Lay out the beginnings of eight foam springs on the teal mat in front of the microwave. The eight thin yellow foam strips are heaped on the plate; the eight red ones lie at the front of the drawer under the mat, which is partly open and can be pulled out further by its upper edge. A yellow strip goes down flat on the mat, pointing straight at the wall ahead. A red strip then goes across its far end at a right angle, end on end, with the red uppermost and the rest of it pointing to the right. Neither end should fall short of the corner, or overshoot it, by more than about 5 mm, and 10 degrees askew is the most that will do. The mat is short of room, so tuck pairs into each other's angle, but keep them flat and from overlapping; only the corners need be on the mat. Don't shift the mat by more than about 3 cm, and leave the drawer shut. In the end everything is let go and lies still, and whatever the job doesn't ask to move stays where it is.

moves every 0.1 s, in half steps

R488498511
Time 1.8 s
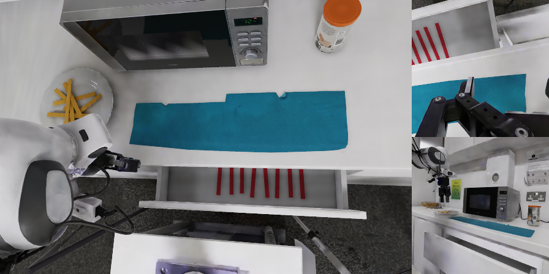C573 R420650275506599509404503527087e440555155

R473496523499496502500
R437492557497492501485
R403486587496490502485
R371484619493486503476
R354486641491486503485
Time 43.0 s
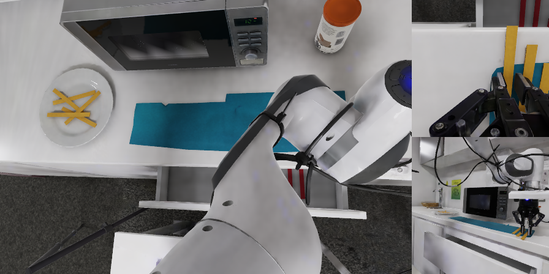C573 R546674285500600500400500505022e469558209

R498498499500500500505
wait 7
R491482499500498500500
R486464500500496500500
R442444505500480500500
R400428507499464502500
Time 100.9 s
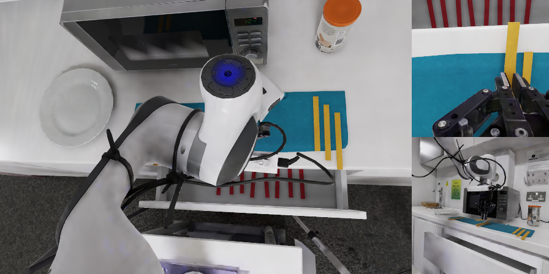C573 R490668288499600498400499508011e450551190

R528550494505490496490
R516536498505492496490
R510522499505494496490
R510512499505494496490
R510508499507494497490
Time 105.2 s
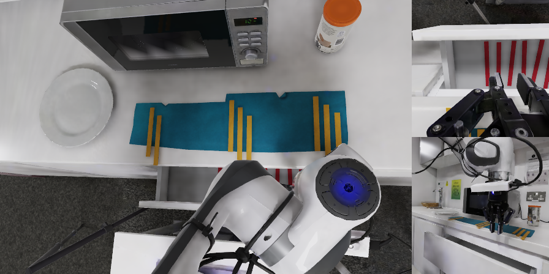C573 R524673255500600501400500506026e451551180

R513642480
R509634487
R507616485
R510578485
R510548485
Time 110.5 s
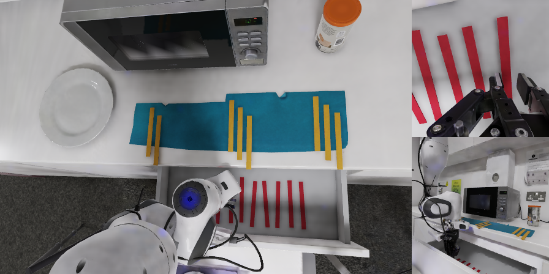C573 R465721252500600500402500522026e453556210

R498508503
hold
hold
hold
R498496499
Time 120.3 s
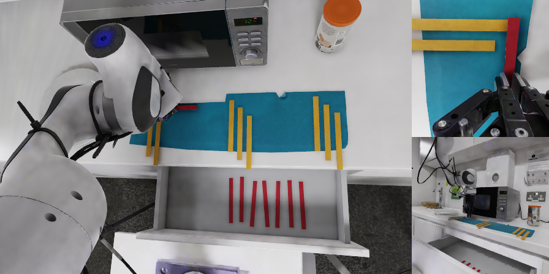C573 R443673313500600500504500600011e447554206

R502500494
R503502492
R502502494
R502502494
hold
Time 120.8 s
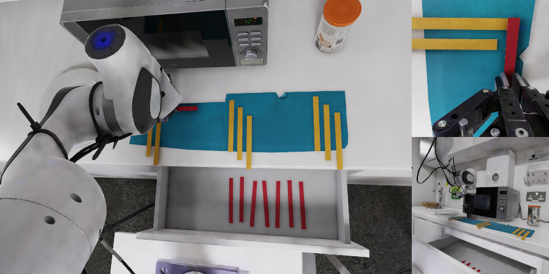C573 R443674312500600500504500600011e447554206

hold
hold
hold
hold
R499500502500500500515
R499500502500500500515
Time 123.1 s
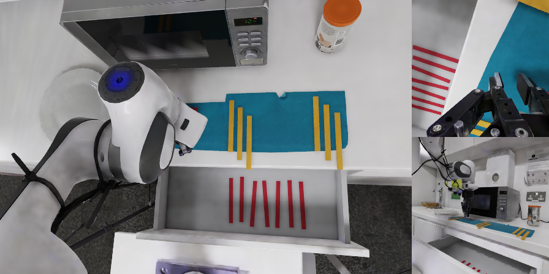C573 R457668287502600498466502594026e442551181

R569472290502420504500
R562480293503420507500
R558516321504416505500
R555550348505412503500
R546606396495410508500
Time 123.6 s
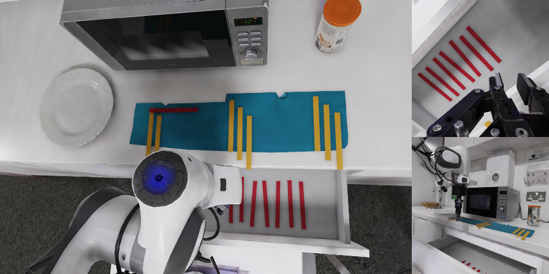C573 R471669255500600498426501567026e438556153

R536650440487410513500
R522684476484410514500
R517706496484408514500
R514710504490418508500
R516708505499428502500
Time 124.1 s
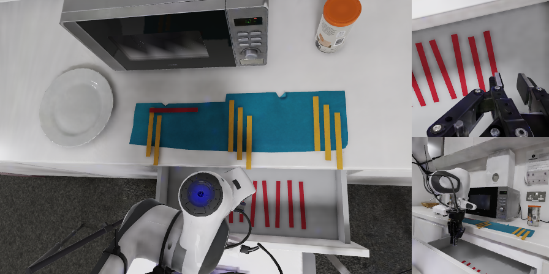C573 R473698249496600495402497521026e448552173

R517676504505450496500
R516644501508466495500
R519604500507480493500
R519574503507486493500
R517546506504490493500
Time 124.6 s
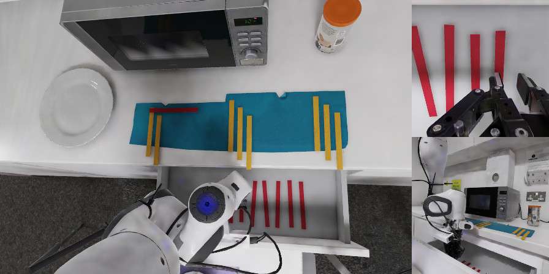C573 R473719248499600499400499504026e453555207

R516528508502494497500
R516516508
R515510510
R515508507
R513508506
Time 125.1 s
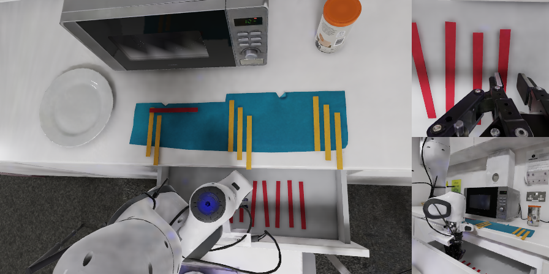C573 R474721249500600499400500503026e454556211

R509508504
R506506502
R503504502
hold
hold
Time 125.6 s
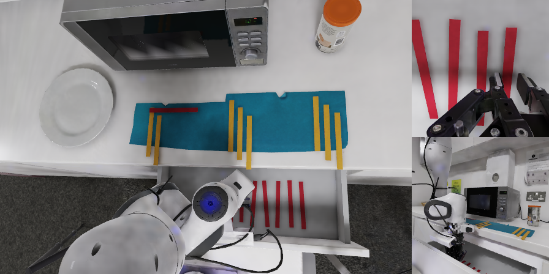C573 R475722250500600500400500502026e455557213

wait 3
R500500500
R501504503
R502506501
R502510501
R502512501
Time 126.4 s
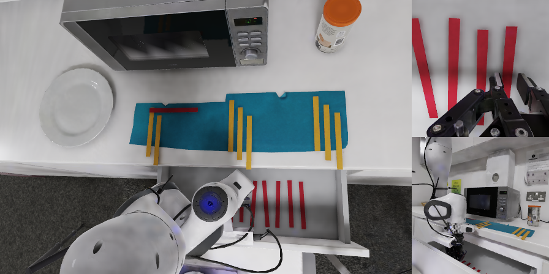C573 R475723250500600500400500502026e455557214

R502514501
R502516501
R502516501
R502516501
R500500500
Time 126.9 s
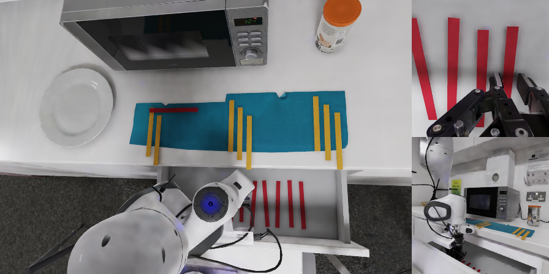C573 R475724250500600500400500502026e457558215

hold
hold
R500498500
R500496500
R498494499
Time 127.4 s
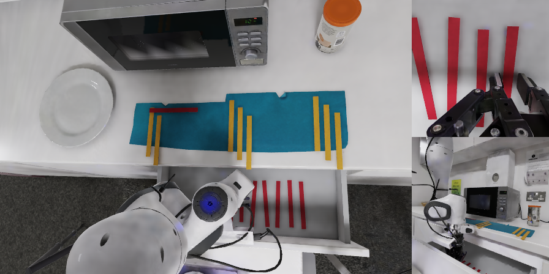C573 R475724250501600500400501501026e456558215

R498494499
R498494499
R498494499
R496494500
R496494500
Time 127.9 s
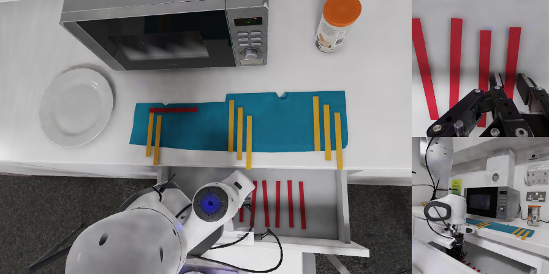C573 R476724250501600500400501501026e456558215

R493494500501500503474
R494494501501500503474
R496496500502502501477
R497498498502502501487
R498498496500502500489
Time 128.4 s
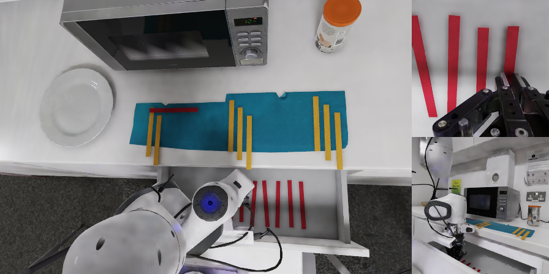C573 R475723251500600501400500501011e456558214

R499500494500502500489
R499500494500500500489
R499500494
hold
hold
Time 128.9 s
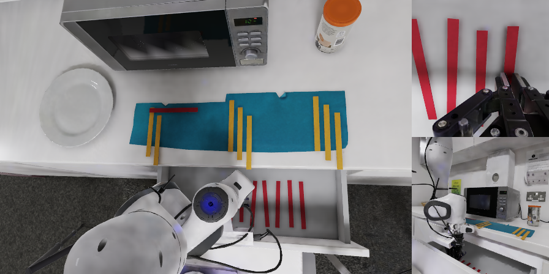C573 R475723250500600500400500502011e456557214

hold
R502482501497502501490
R502466501492506502490
R500418500485530505490
R493374503480552506490e495452301
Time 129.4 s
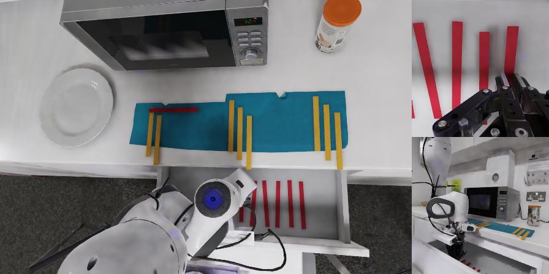C573 R476721249499600497400499504011e454556211

R493342500483578504490e492456257
R498318499487596499490e482472236
R506308499494610491490e464492234
R508312498500616488490e446514251
R501316498511600486490
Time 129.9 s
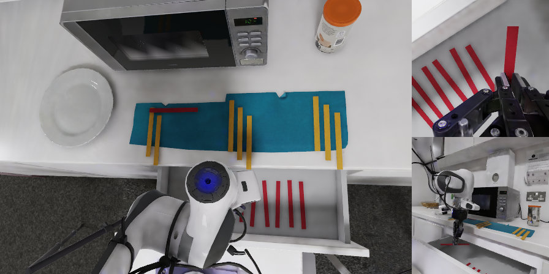C573 R474691251494599491420501560011e449552170

R491320499517582485490
R476336518514570485490
R463350536511566490490
R445394586505562496490
R435434627500562500490
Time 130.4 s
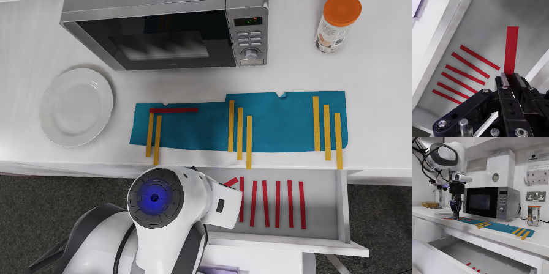C573 R469663256501600503455498589011e439559146

R428478663496560502490
R420508687491558506490
R420528705490554508490
R419538714490552508490
R427548703492548509490
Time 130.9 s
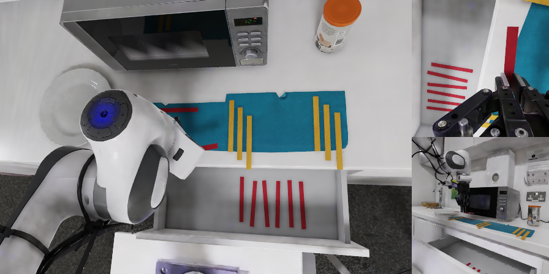C573 R457660280503600503486497599011e440552167

R432554687495544508490
R449562646495530508490
R463568609496518507490
R478564574496508502490
R488556552
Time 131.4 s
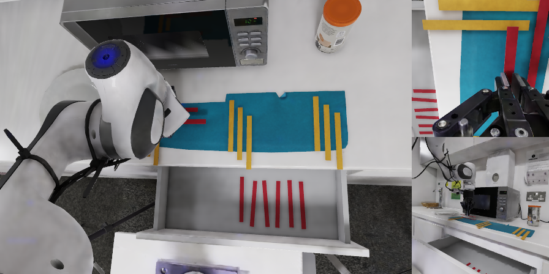C573 R448668302499600500504500600011e445551193

R492540538
R496526533
R496518528
R497516527
R497516527
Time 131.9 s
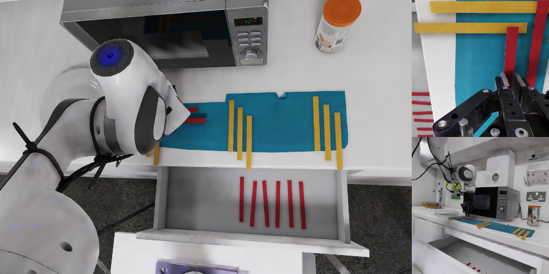C573 R447670303499600500505500600011e445552196

R498516525
R498516522
R499514516
R502508511
R504502505
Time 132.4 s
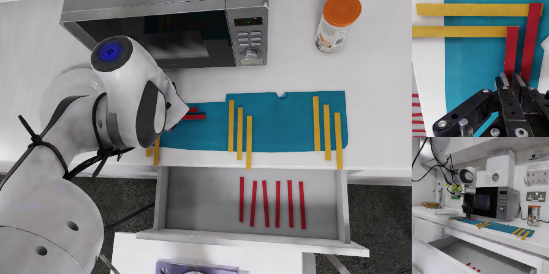C573 R447673306500600500505500600011e446553200

R504498500
R502496497
R500496496
R500496496
R500496496
R500496496
R500496496
R500496496
R500496496
R500496496
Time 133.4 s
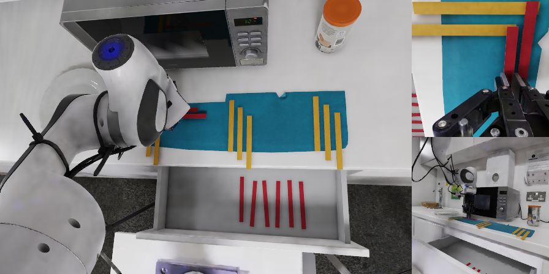C573 R447673307500600500505500600011e446553201

R500498496
R500500493
R500502493
R500502493
R499502494
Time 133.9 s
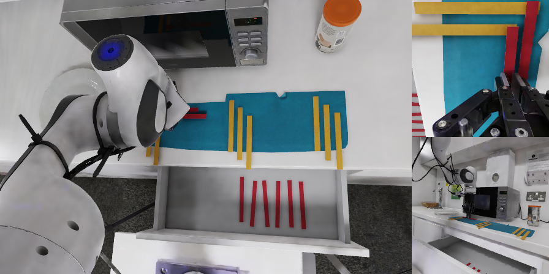C573 R447672306500600500505500600011e446553200

hold
hold
hold
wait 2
R500500500500500500515
R500500500500500500515
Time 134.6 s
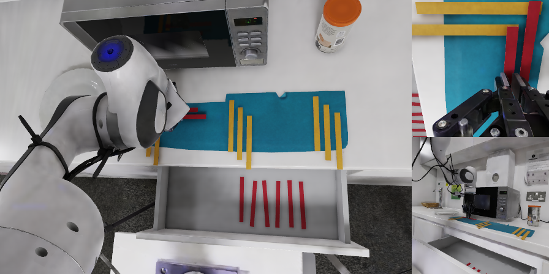C573 R447673306500600500505500600011e446552200

R500500500500500500515
R500500500500500500507
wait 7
R504488493500498500500
R509474487500494500500
R531470444499476502500
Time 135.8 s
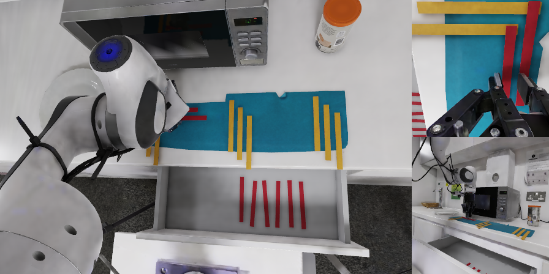C573 R447672306500600500505500600026e446552199

R554468402499458502500
R575470358501442503500
R583470330501432503500
R585468317501426506500
R584466311501424506500
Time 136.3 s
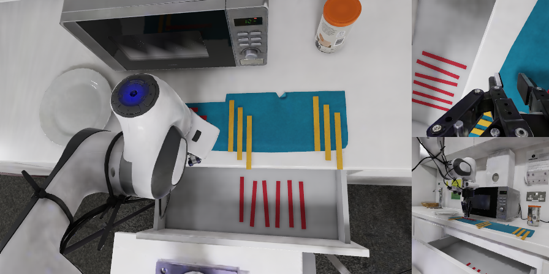C573 R462667282501600498466502594026e444551176

R583474313504422505500
R586482315505420503500
R582520343506416502500
R573554371506414502500
R558610418500414504500
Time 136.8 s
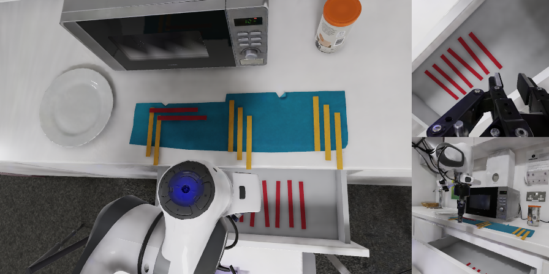C573 R478669252499600499425500566026e443557151

R547650457496416507500
R535680487493414507500
R525700502490412508500
R523702508492424502500
R527698510495436497500
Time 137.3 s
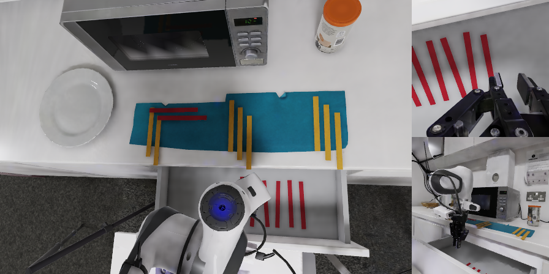C573 R479695247494600499403495524026e453552167

R531668508498456492500
R537640505500470488500
R543602504501482484500
R538574511503488485500e490544653
R532548513502492489500
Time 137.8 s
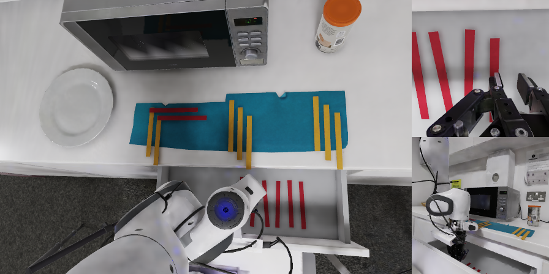C573 R480718247496600500400496506026e453554205

R528532511500496493500
R528518511
R526510512
R521508511
R520508510
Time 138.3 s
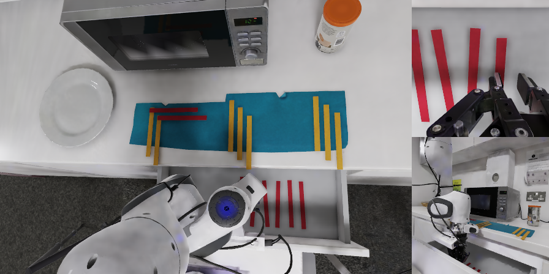C573 R481721248498600500400498504026e454556211

R516508508
R511508505
R508506503
hold
hold
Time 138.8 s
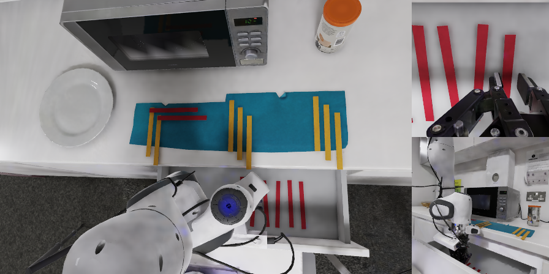C573 R483722248499600500400500504026e454557214

hold
R497496501
R497496501
R497496501
R497496501
R497496501
R497496501
R497496501
R497496501
R497496501
R497496501
R498496499
R497498498
R498498496
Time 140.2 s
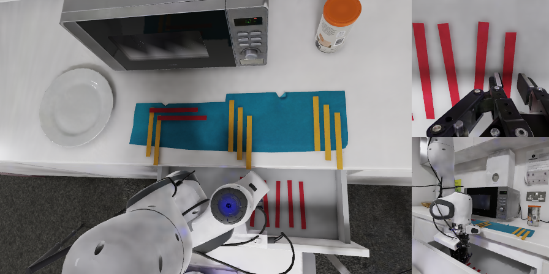C573 R483722249500600500400500504026e454557214

R496500495
R496500495
R498500496
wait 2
R502504501
R504506505
R504510505
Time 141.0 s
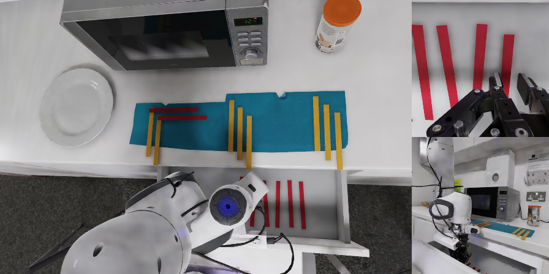C573 R483721248499600500400499504026e454557213

R504512505
R504516505
R507518504
R509520504
R511524505
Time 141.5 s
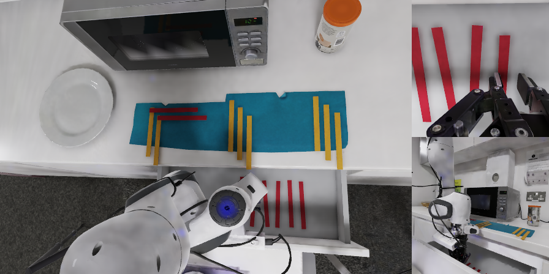C573 R482722248499600501400499506026e455557214

R513526506
R512528508
R512528508
R512530508
R512530508
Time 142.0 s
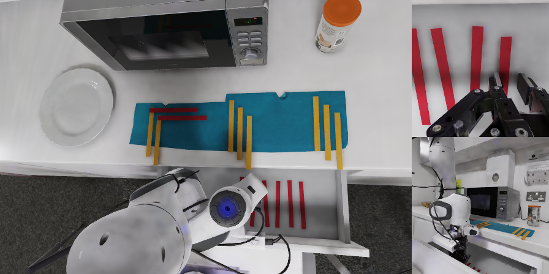C573 R482723248499600501400499505026e456558215

R510530507
R510530507
R500500500500500500500
hold
hold
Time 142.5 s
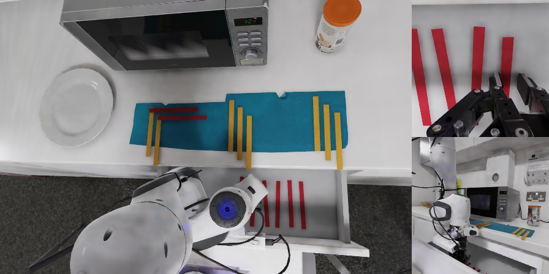C573 R482724248500600501400500506026e456559216

hold
hold
hold
hold
R497500501500500500474
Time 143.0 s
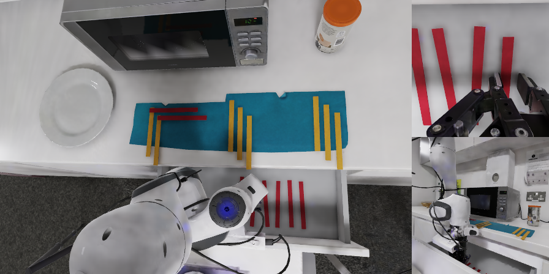C573 R482724248500600501400500505025e456559216

R497500501500500500474
R497500501500500500477
R497500501500500500486
R497500501500500500488
R498500499500500500489
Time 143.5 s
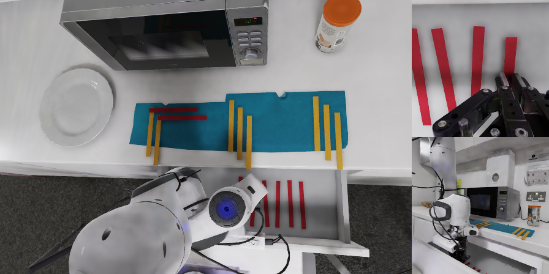C573 R482724248500600501400500506011e456558216

R498500499500500500489
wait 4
R500482500496502502490
R500466500492506505490
R501414498487532506490
R497368498484556506490
R493334496486584503490e513452221
